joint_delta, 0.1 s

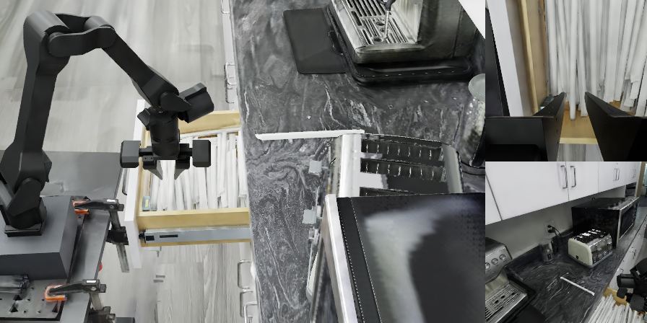R joints 32 114 53 -27 -7 -56, 251 184 -45, -3 13 -99, 100 -2 -3, 25. Camera 355 -771 864, 4 74 -68, 100 -6 0

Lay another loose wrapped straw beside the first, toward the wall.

R473552480560496481499
